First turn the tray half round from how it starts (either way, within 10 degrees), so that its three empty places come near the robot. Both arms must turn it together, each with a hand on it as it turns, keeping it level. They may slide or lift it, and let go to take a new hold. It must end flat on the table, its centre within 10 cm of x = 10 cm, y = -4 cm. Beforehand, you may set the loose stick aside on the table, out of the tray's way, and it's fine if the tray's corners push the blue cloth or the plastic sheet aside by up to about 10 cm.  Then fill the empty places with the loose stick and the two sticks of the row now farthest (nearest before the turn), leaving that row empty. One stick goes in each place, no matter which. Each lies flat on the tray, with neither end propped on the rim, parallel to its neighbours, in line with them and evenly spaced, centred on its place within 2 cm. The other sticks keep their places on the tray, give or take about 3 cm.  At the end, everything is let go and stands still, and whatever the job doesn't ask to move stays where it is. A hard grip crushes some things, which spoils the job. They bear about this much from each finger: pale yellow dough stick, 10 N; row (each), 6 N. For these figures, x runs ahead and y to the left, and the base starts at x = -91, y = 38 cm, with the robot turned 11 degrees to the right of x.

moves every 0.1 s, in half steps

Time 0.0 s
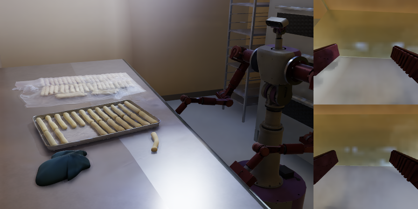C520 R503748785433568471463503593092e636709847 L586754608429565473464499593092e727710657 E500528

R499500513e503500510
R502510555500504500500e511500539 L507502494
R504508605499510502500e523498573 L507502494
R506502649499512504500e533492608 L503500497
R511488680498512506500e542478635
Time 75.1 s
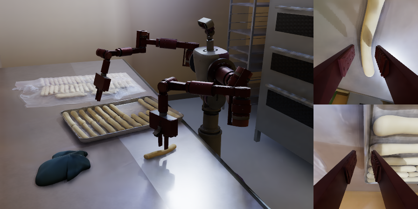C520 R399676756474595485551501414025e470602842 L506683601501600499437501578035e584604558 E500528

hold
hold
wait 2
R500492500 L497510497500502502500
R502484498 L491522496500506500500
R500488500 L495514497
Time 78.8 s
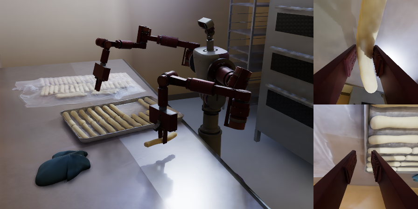C520 R399659756474595485551501414025e471594841 L505675601500600500440500580026e584608558 E500528

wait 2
B501497495
B502496489
B502494484
B502493481
B502492480
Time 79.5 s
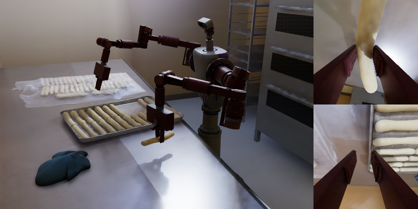C520 R399659762474595486549501413025e473594845 L501675604500600500442500581026e579608560 E500528

B502492480
B502492480
B502493479
B502493479
B502493479
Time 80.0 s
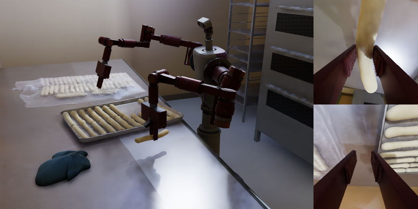C520 R399659774473595487545501410025e477594853 L493675610500600500446500584026e569608562 E500528

B502492479
B502492479
B502492480
B502492480
B501493480
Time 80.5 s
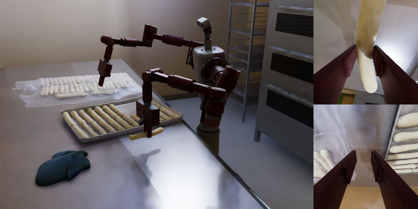C520 R400659785472595489540501408025e482594860 L486675617500600500450500587026e559608565 E500528

B501493479
B501493479
B501492479
B501492479
B501492480
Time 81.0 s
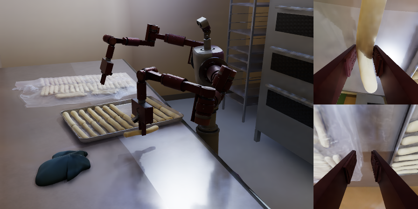C520 R401659796472595490535501407025e487594867 L479675624500600500454500589026e549608569 E500528

B501492480
B501492479
B501492479
B500492479
B500492479
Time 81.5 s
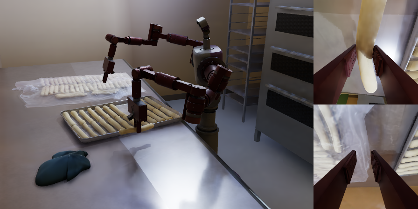C520 R403659807471595491531501405025e492594874 L472675632500600500459500591026e540608573 E500528

B500492480
B501492480
B501492479
B501492479
B501492479
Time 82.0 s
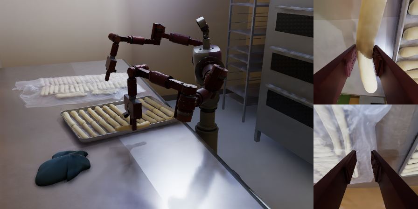C520 R405659817471595493527501404025e497594880 L467675639500600500463500593026e532608577 E500528

B500494485
B500495491
hold
hold
hold
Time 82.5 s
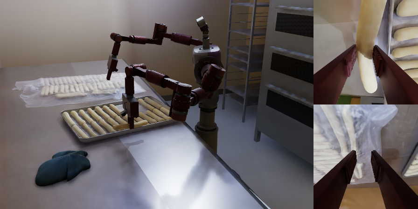C520 R407659824471595493524501403025e501594883 L463675644500600500466500594026e526608580 E500528

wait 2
L494498504500502500500e494498504
L481494516498510500500e477492514
L464490533496522502500e456486528
L448488552496532502500e437482543
L437486573496538502500e420480562
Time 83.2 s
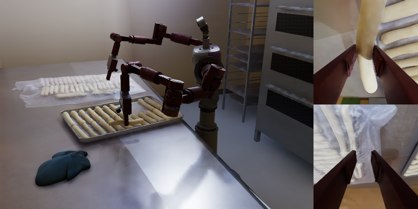C520 R407659823471595493524501403025e501594883 L454673652499600497484503599026e516604588 E500528

L433486595494544502500e410480579
L430490617494552500500e401482598
L438494637496556500500e404488611
L447498654498558500500e411494623
L460502667498560498500e418500634
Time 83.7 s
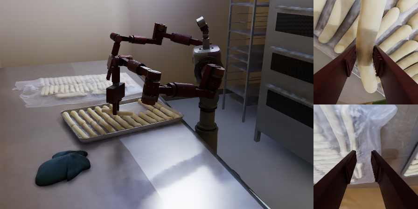C520 R407659823471595493524501403025e500594883 L439671682497600495529506595026e493601612 E500528

L477506676500560496500e428508642
L495510681502558496500e442512643
L509514674502554496500e458516637
L522516659502550496500e471518626
L528516640504542496500e484518609
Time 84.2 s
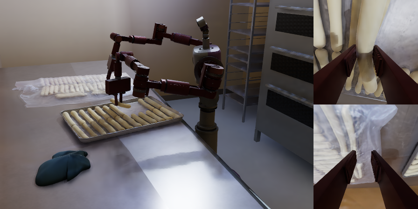C520 R407659823471595493524501403025e501594883 L438675731499600498577503564026e479605651 E500528

L531512616504534498500e491516591
L528508584502526498500e497512566
L516506547502514498500e499506540
L505502518e501502514
hold
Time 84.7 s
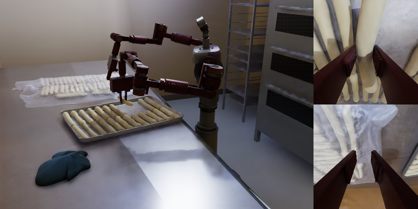C520 R407659824471595494524501403025e501594884 L443677748500600500586500550026e477608665 E500528

hold
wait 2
L500510498
L498522498
L498526496
L498526494
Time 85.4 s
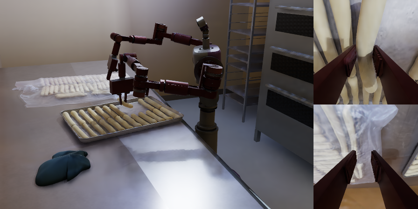C520 R407659824471595494524501403025e501594884 L442681747500600500586500551026e477610664 E500528

L498520496
L500520498
L500524500
L500526500
L500526500
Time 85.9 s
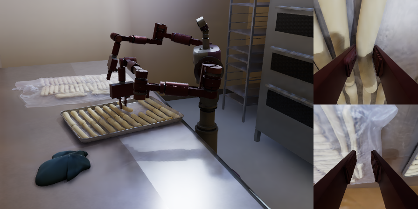C520 R407659824471595493524501403025e501594884 L442687747500600500586500550026e477613664 E500528

L500526500
L500516500
L502504500500500500514
L500498500500500500513
L500486500
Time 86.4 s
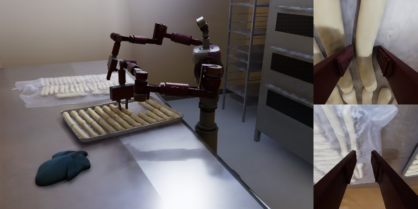C520 R407659824471595493524501403025e501594884 L442691747501600500586500550039e477615663 E500528

L500474498
L500470500
L498470500
L498470500
L500470500
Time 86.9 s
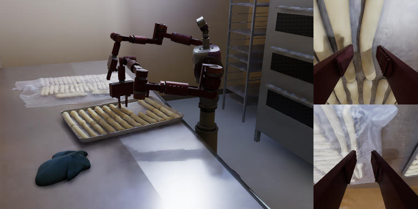C520 R407659824471595493524501403025e501594884 L442685746501600500586500551039e477612663 E500528

L500470500
L500470500
L500482500
L498494500
hold
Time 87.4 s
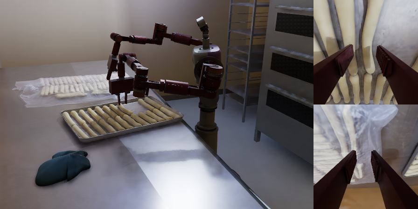C520 R407659824471595493524501403025e501594884 L441679746500600500586500551039e477609663 E500528

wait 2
L490500501502502502500e500500498
L456500495508502505500e501504490
L413498487515500509500e500508480
L375498472519500513500e500512474
L350498452522502518500e501516466
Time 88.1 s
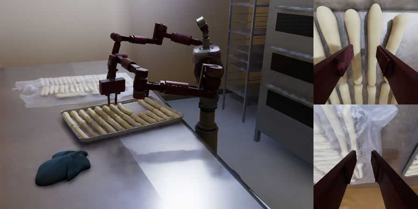C520 R407659824471595494524501403025e501594884 L425679744494599510588500548039e477610660 E500528

L330498427520500524500e503520460
L326496401514500529500e503520460
L330494381510500529500e505518459
L351496369506498528500e505518461
L378496375502496526500e505516465
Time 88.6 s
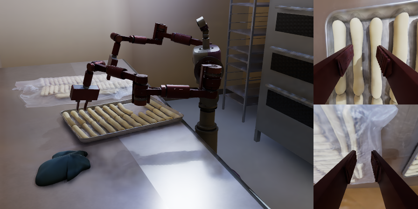C520 R407659824471595494524501403025e501594884 L376678714467592523586519548039e478616649 E500528

L412496397498496520500e506510473
L451496436497498512500e503506486
L482498475e502502494
L498498496
hold
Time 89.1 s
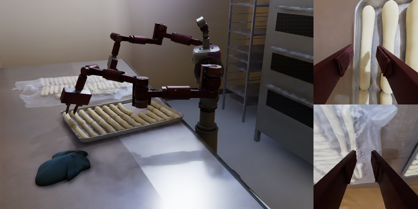C520 R407659824471595493524501403025e501594883 L367677701460589521583526549039e479618645 E500528

hold
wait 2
L496508500
L494520500
L494526500500502500500
L492526501
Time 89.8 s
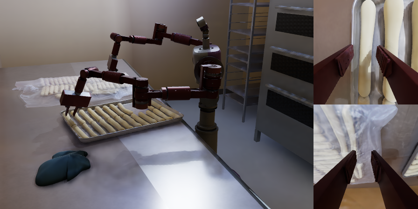C520 R407659824471595493524501403025e501594883 L365682701460589521583526549039e479620647 E500528

L494520500
L498520500
L500524500
L500518500
L508506505
